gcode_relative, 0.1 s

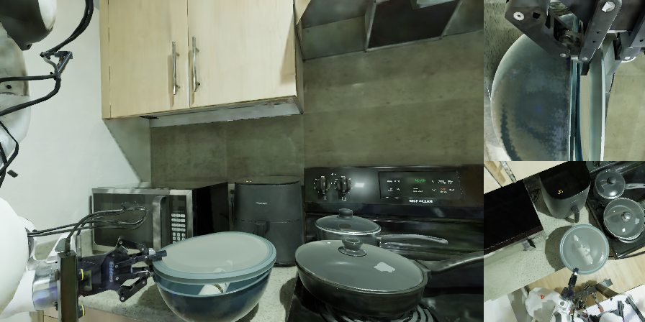R 428 87 145, 74 -67 1, 0 1 100, 23. Camera 0 -291 359, 93 38 2, 38 -93 -3

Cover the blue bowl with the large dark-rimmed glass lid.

G91 G1 X-5.3 Y5.7 Z1.1 A0.0 B0.0 C0.0 S23.7
